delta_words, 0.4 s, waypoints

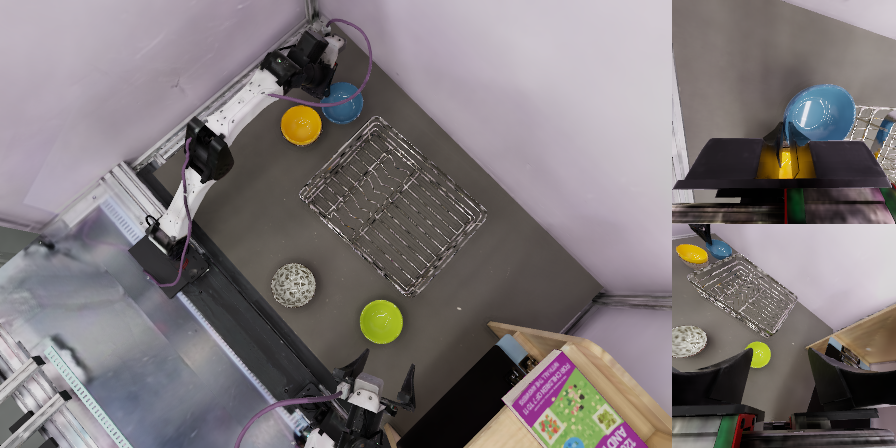R 102 859 -130, 35 27 89, 90 -36 -25, 89. L -25 1109 549, 45 82 35, 78 -18 -59, 7. Camera 1199, 0 99 16, 100 0 0

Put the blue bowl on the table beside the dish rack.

R right 0 L left 2 down 44 near 1 tipnear 2 tipleft 3 close 7
